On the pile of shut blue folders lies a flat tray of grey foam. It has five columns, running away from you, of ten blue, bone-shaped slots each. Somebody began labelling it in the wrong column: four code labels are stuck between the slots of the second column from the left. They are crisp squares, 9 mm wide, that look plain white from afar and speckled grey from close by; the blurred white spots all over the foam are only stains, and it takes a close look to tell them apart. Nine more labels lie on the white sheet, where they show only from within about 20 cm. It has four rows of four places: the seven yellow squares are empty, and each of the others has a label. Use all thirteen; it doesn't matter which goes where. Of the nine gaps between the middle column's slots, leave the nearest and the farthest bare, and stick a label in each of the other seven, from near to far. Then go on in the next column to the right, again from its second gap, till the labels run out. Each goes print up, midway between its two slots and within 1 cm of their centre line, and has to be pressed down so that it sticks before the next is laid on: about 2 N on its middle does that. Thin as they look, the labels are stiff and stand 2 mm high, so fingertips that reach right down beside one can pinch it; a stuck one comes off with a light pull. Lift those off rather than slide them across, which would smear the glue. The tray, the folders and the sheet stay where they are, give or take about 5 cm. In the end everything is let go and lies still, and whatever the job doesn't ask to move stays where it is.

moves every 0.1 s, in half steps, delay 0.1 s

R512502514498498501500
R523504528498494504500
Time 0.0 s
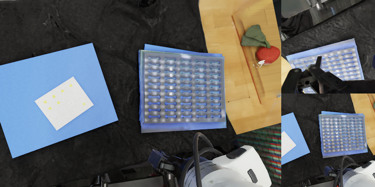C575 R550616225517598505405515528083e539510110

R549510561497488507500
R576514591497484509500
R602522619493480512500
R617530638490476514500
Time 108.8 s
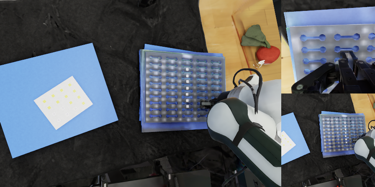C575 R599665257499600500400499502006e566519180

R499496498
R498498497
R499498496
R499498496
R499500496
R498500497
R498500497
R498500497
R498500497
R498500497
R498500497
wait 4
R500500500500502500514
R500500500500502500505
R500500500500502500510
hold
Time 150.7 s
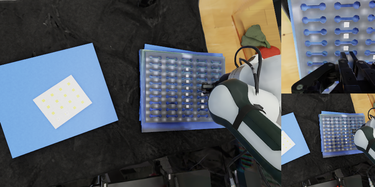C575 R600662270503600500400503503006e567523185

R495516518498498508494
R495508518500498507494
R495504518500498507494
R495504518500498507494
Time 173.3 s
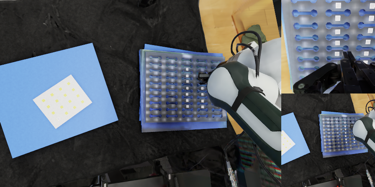C575 R594660278499600500400499499001e567525188

R323462442499474498518
R316470439499474496510
R319478439501476494500
R324482443504476495500
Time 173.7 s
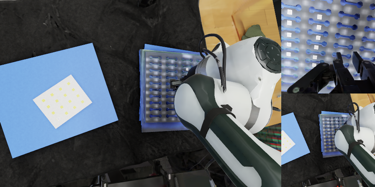C575 R566655272497600498401497484021e558518181

R330490449506476494500
R332494452507476496500
R334500456508476495500
R335504460508474495500
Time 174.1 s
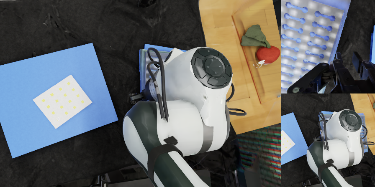C575 R537654263497600496405496470021e549514176

R334508463508474495500
R334512466508474495500
R340518471509476496500
R345526475508478497500
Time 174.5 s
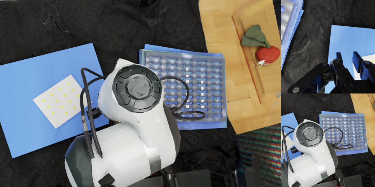C575 R510655255499600496410498456021e543514175

R361536481506482498500
R371544489506484498500
R388552501506486501500
R400556508506488501500
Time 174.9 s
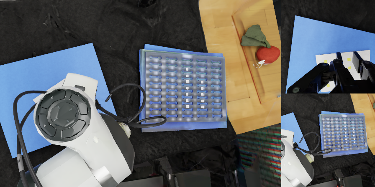C575 R489658248501600497416499445021e537515177

R422562516506492501500
R438566522506496501500
R457562526506498501500
R472556530506500501500
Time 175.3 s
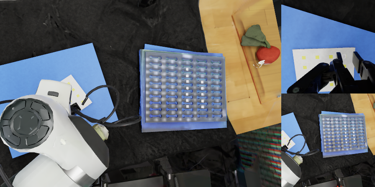C575 R479665246501600497419499441021e533520183

R483546533506502501500
R486536533507502500500
R489520524507502500500
R493508514507502500500
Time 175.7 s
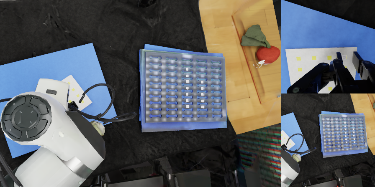C575 R478670247500600496420498440021e532523187

R492504513507502500500
R492504513507502500500
R492504513507502500500
R492504513507502500500
R492504513507502500500
R495504511507502500500
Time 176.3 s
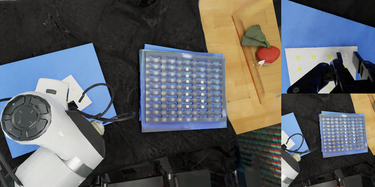C575 R477670248500600497420499441021e532523187

R498504508
R501504504
R501504502
R502504499
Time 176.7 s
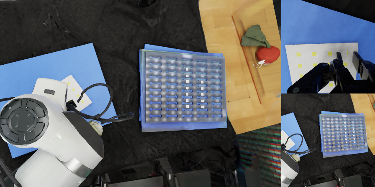C575 R476670249500600500419500441021e531523187

R501504497
hold
hold
hold
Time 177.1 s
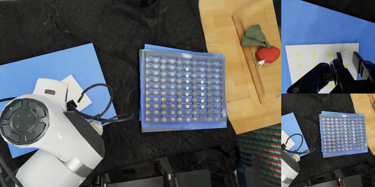C575 R477670249500600500419500441021e531524187

R500506500
R501510502
R501512502
R500516500
R500518500
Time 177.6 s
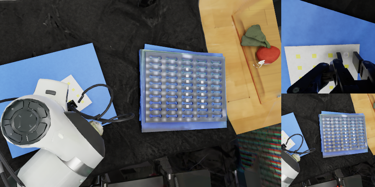C575 R477672249500600500419500441021e531524188

R498518501
R500500500
hold
hold
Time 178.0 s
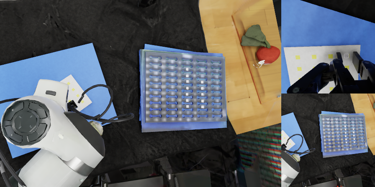C575 R477672249500600500419501441021e531524188

hold
R500502500500500500493
R500504500500500500493
R500504500500500500481
R501504497500500500486
R501504497500500500489
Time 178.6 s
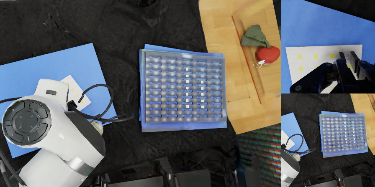C575 R477672249500600501419501441009e531524188

R501504497499500498494
R501504497499500498494
R501504497499500498494
R501504497
R501504497
R501504497
R501504497
R501486497
R501468497
R529442505498504501494
R556416513498508501494
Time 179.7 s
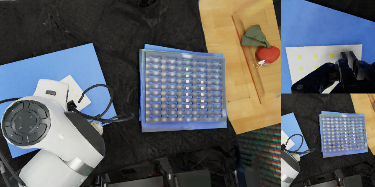C575 R477672250500600501419501441006e532524188

R609406524497516499494
R653406529496520498494
R680420530494522499494
R691434528494524499494
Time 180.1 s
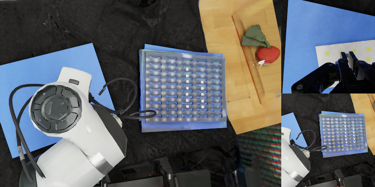C575 R491662256500600503414501449006e537519183

R691448528496524501494
R686458529494526502494
R682464529494526502494
R677468530494524502494
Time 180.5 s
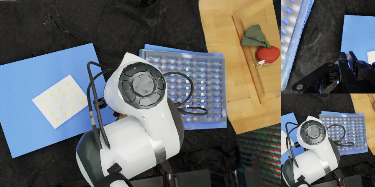C575 R521657264501600503407502463006e545515178

R673472535495524503494
R671476541493524504494
R671482546494526506494
R668490552494526506494
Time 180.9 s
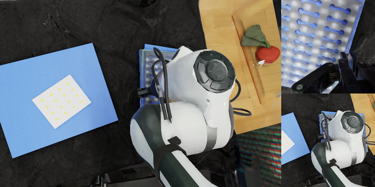C575 R551655269503600503403504477006e552516178

R660502555494524509494
R652510556494522509494
R636516554494520509494
R623518553494518509494
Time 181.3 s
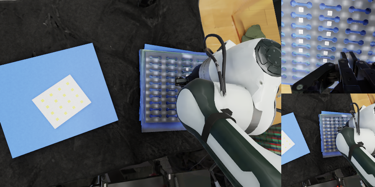C575 R578655276504600502400504491006e559519182

R601522548495514511494
R587522546495512511494
R562528536495510511494
R544534531497506509494
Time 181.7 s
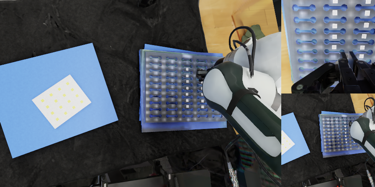C575 R596659281504600501400504500006e566525188

R520532523497502509494
R504528517497500509494
R495516515498498508494
R494506513498498508494
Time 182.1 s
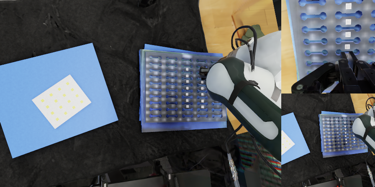C575 R601665283504600500400504503006e569530193

R494498513500498507494
R494494513501498509494
R493492512500498507494
R493492512500498507494
R493492512500498507494
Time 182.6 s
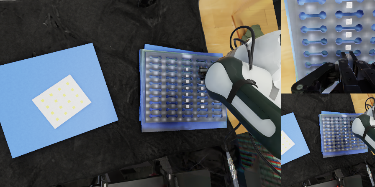C575 R601666283503600499400503503006e569531193

R494494509500498507494
R495496503499500506494
R496498501
hold
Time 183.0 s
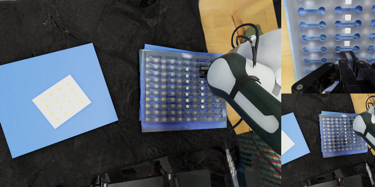C575 R600665284501600500400501503006e569531194

hold
hold
hold
R501500497500500500514
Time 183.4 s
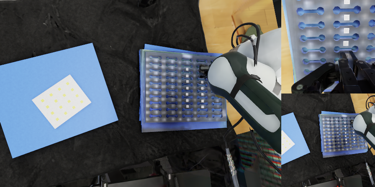C575 R600665284500600500400500503006e570531194

R499500498500500500505
R499500498500500500510
hold
R499500498500500500505
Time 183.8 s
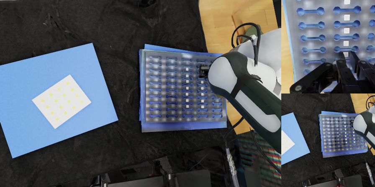C575 R600665284500600500400500503014e570531194

R501500497
R501500497
R501500497
R499500498500500500483
R499498498500500500483
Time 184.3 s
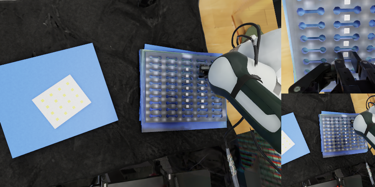C575 R600665284500600500400500503015e570531194

R499498498500500500486
R499498498500500500495
R500504500
R500510500
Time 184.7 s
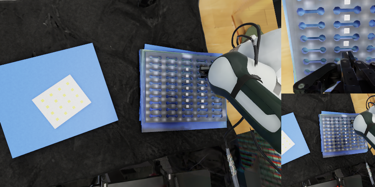C575 R600665284500600500400500503000e570531194

R500514500
R501520502
R501522502
R501526502
R501532502
R501538502
R502542503
R500500500
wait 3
R500484500
R500466500
R494428499
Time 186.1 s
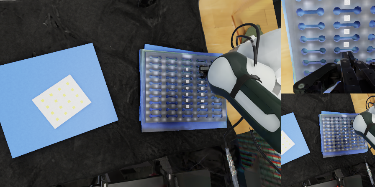C575 R600665284500600499400500503000e570531193

R489392498
R471368493500500500540
R456360488500500500540
R444376484500500500540
